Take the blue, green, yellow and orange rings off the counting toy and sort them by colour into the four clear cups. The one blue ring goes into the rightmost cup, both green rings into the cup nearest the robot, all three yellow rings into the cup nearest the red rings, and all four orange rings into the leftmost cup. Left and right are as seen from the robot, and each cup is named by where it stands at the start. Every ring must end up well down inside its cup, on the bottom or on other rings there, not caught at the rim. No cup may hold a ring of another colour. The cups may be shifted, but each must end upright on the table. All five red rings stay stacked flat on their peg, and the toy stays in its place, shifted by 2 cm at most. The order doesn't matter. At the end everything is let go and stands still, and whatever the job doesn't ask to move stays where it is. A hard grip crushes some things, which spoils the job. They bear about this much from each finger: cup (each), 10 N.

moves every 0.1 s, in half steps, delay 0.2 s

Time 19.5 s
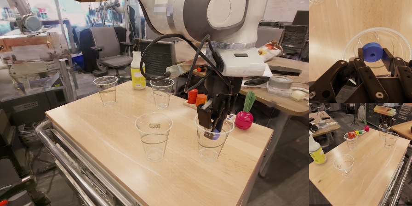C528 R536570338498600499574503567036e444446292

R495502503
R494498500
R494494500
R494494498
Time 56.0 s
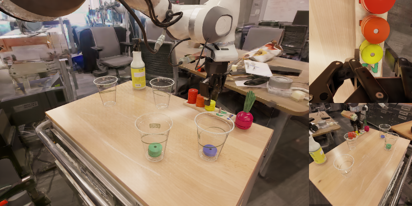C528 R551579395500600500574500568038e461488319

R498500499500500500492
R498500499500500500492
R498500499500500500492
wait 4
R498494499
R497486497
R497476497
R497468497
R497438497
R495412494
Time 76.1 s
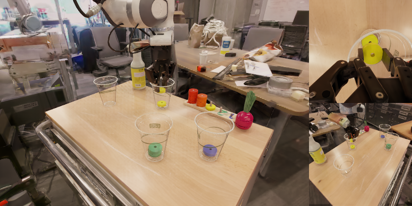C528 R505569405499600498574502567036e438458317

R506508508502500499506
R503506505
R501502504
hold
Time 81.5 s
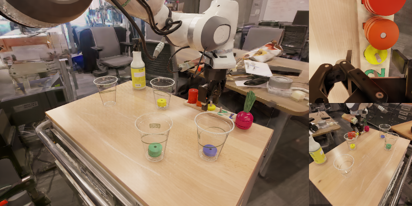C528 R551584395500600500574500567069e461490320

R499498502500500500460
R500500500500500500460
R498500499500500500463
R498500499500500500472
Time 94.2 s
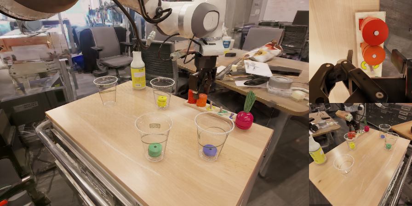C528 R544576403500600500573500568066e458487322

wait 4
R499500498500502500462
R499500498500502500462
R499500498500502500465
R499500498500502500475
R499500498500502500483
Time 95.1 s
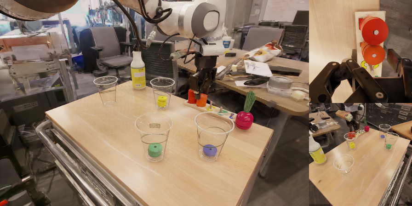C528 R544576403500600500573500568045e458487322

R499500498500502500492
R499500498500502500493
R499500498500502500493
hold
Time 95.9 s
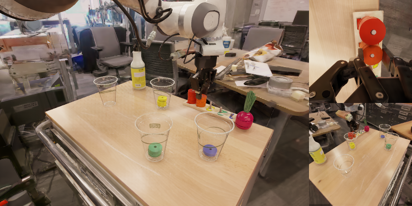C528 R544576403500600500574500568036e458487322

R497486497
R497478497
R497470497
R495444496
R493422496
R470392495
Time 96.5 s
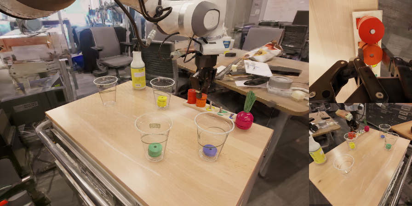C528 R545573404501600501574499568036e457485321

R445372494
R416390495494498505490
R395418495494496505490
R383446493493496504490
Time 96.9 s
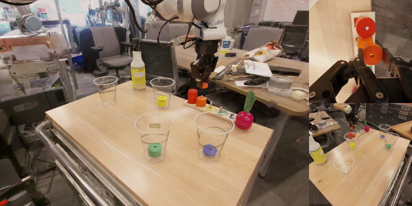C528 R542560405502600503574497567036e454478320

R408472486493498504490
R414486488
R418492489
R410494493497498497490
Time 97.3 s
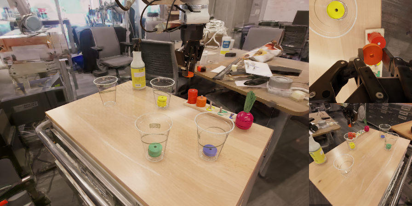C528 R528554406498600501573501568036e447467319

R426492494497496495490
R421488497497496495490
R418486496497496495490
R409486497497496495490
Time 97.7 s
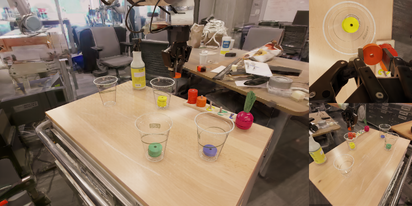C528 R515555407497600501573501568036e441460317

R430484497498496493490
R425484498498496493490
R420484501498496493490
R411486502498496493490
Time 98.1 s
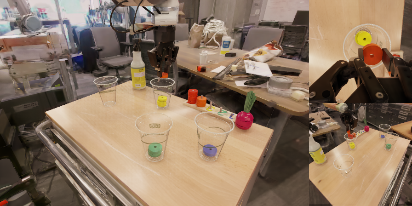C528 R503555408497600501573502568036e435454315

R430486502498496493490
R427484505498494493490
R425484504500494494490
R414484507500496494490
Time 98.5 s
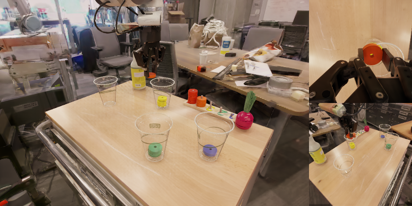C528 R493555408497600500573502569036e431451313

R434484505500496494490
R429484505500496494490
R427484507500496494490
R417484510500494494490
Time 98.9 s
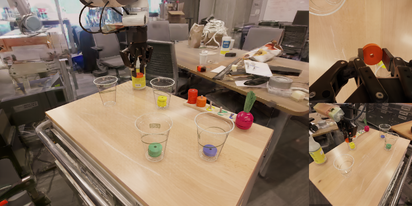C528 R480555409497600500572502569036e426447311

R436484510500494494490
R432482510500494492490
R434482511500496492490
R432484510500496492490
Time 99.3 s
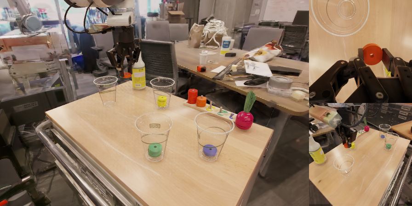C528 R469555410496600500571503570036e423445309

R436484510500496492490
R446488511500496492490
R460490509500496494490
R470492510500496494490
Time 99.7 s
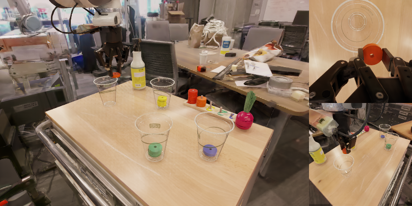C528 R458555411497600499571503570036e420443308

R478492510502496492490
R482492511502496492490
R484490512502496492490
R484490510500496492490
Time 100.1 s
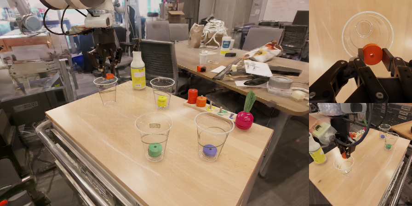C528 R454556411497600499571503570036e418443308

R484488512500496492490
R484488512502496494490
R490486512502496494490
R496484511502496494490
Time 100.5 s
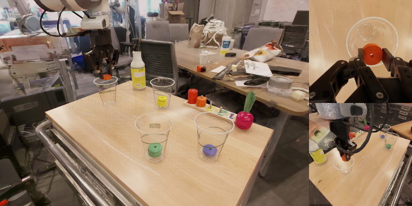C528 R451557411497600499571503570036e418443308

R501484511502496494490
R503484511502496494490
R503484511502496494490
R503484511502496494490
R501484511502496494490
R501488509
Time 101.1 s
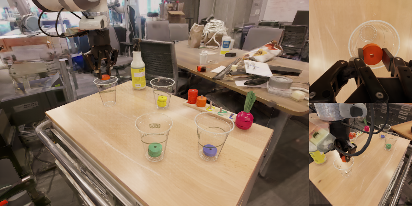C528 R451557412498600499570502571036e417443308

R502494507
R503498503
R505502504
R505502504
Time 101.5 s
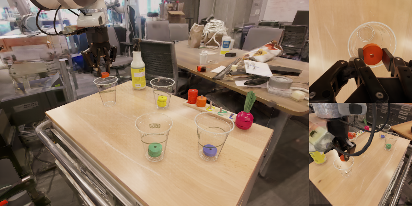C528 R450555412500600500569500572036e417442307

R503502503
R503502503
R503502503
R501502504
R501502504
R499504504
R499504502
R499504502
R499504502
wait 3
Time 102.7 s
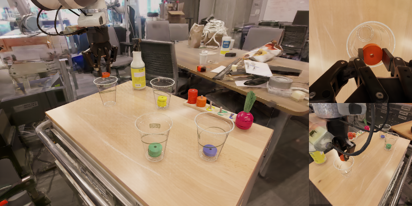C528 R451556413500600500570500572036e417442308

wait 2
R500518500
R499538504
R498560506
R498574508
R498572506
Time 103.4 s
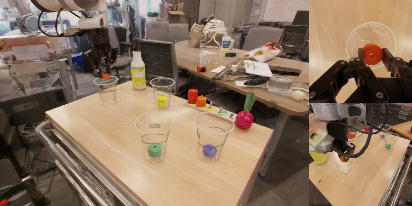C528 R451560413499600499569501572036e418444310

R499566504
R500546500
R498532499
R499514498
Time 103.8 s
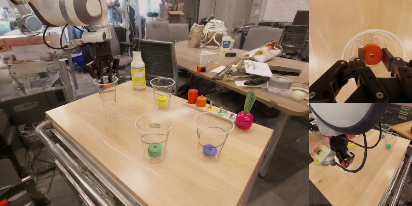C528 R450569414499600499569501572036e419447313

R499504498
hold
hold
R499500496502502499514
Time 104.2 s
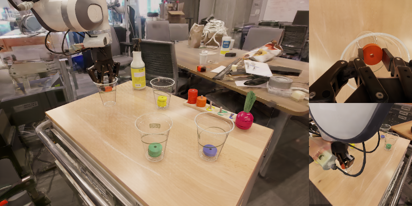C528 R451571414499600499569501572036e419448315

R499500496502502499507
R497500495502502499507
R498500493
R499500491
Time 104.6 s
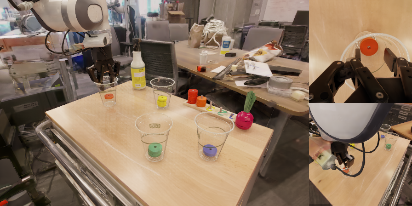C528 R451571415500600500570500571042e419448315

R498498493
R498496493
R498496493
R497496495
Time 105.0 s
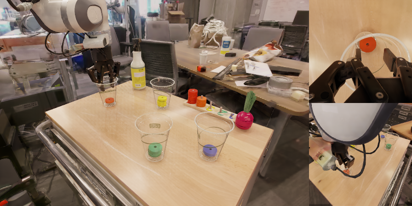C528 R451571414500600500570500571042e419448315

R499496498
hold
R500482500
R499466502
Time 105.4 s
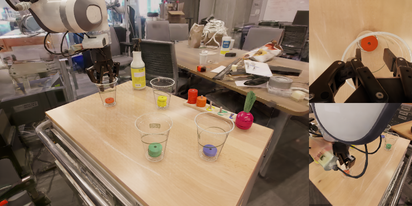C528 R450571414500600500570500571042e419447314

R500436500
R499410498
R524410491
R550418488
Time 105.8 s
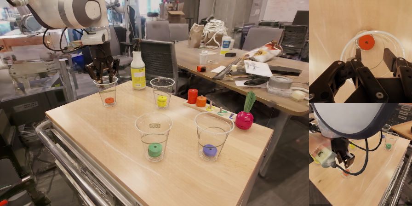C528 R451565415500600502570498571042e418445311

R569436488493500502500
R590464488493498502506
R600486489493494502506
R605498492494494505500
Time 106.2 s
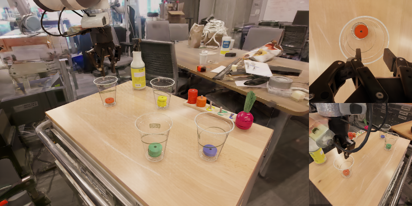C528 R457554413501600502572497569044e419442307

R582504498494494505500
R582508504494494505500
R584510507494492505500
R592510507496492507500
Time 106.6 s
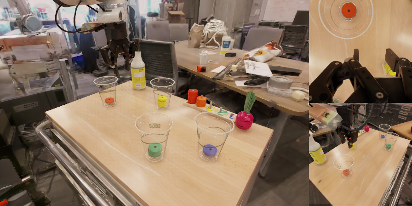C528 R472552409503600502572497569049e422443307

R579510508496494507500
R583510509496494507506
R583510509496494507506
R591510509497494510505
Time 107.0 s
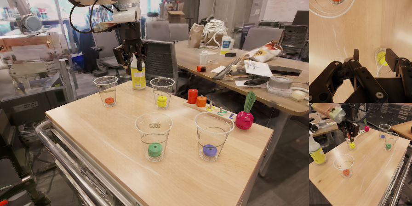C528 R483552408503600501572497570050e426445308

R574510510497494510500
R579510510497494510500
R582512511497494510500
R591510511499494510500
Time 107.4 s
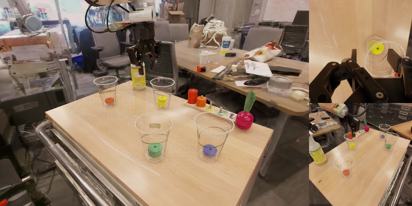C528 R497552406504600500572497570055e431449310

R576512513499494510500
R580512512499494510507
R582514513499494510507
R590512513499492510505
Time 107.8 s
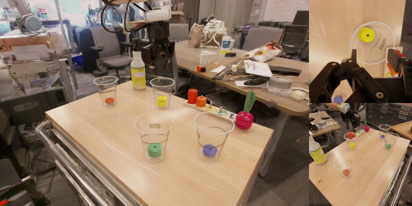C528 R509552404504600500572497569060e436453312

R575512515499492510500
R578514511499492510500
R582514513501494511500
R591514511501494509500
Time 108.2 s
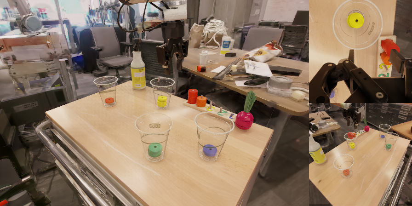C528 R519552403504600500572498569062e440457314

R576514513501494509500
R578526511501492509506
R577536513501492511506
R586544514501492511505
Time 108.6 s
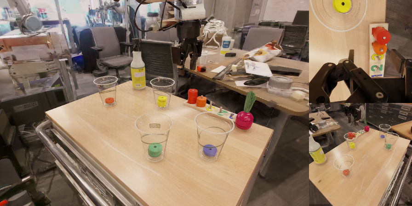C528 R533552401504600500572498569066e447465316

R567540514501492509500
R549564517501492509500
R528584519501490509500
R515594519501490509500
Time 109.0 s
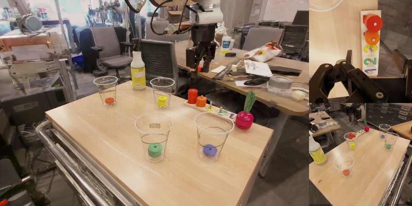C528 R543557400503600499573498569069e453474319

R509586519502492507500
R509578519505492506500
R507564519505492506500
R505556518505492506500
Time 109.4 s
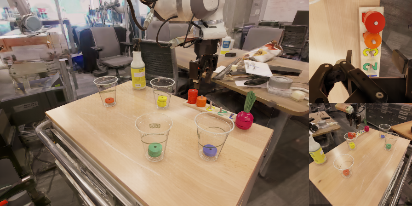C528 R544567401502600498572500569069e456480320

R505548516505492506500
R505542516507492504500
R505540516507492504500
R504538516507494504500
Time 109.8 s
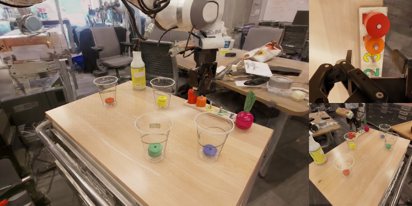C528 R544573401502600497572501569069e456483321

R502538513505494506500
R500538513505494506500
R500536513505494506500
R502530513505494506500
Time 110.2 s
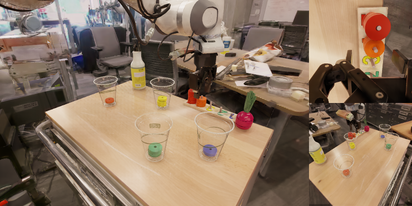C528 R544576401502600497572500569069e457484321

R502524513505494506500
R502520515506494506500
R502518515506494506500
R502518515507494504500
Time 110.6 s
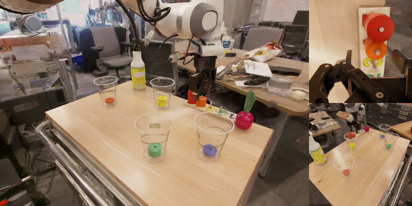C528 R544577401501600498572501569069e457485322

R505516512505494504500
R506510508
R506502508
R503496505
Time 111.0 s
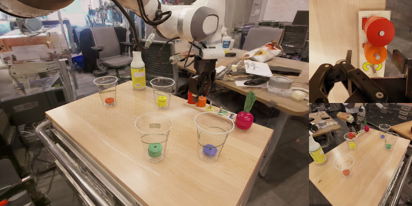C528 R544580402499600500570501571069e458487322

R499494502
R498494499
R497496497
R495498494
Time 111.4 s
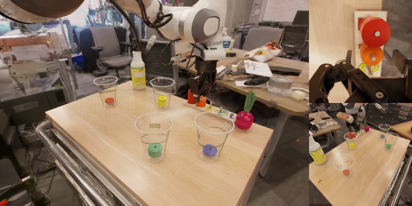C528 R545579403500600501570499572069e458488322

R494500494
R494500494
R494500494
R495500494
R495500496
R497498497
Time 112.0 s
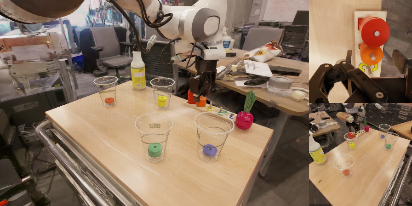C528 R545579403500600501570500572069e458488322

R497498497
hold
hold
hold
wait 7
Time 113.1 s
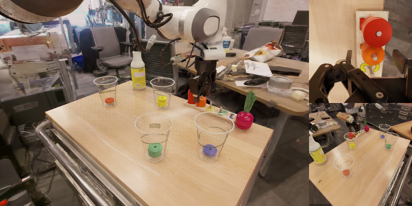C528 R544579403499600500570500572069e458488322

hold
hold
hold
hold
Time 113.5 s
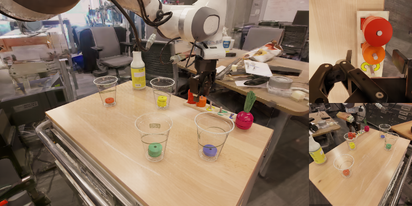C528 R544579402499600500570501572069e458487322

R501502502500500500460
R501502502500500500460
R503502503500500500463
R503502503500500500472
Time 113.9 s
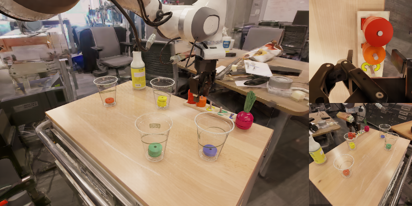C528 R544579402499600500570501572052e458487322

R503502503500500500481
R503500503500500500489
R503500503500500500492
R503502503500500500492
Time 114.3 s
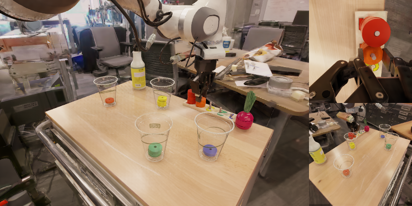C528 R544579402499600500570501572036e458487322

R503500503500500500492
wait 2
R501504502
R502504501
R502498501
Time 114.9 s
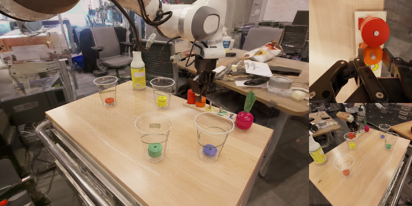C528 R544578403499600500570501572036e458488322

R502488501
R500478500
R501472498
R499470498
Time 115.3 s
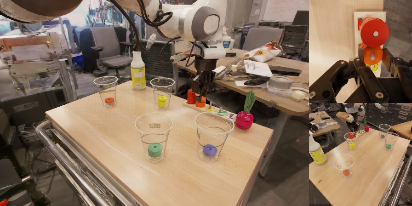C528 R544578403499600500570501572036e458488322

R497468495
R498452493
R497436491
R480400492
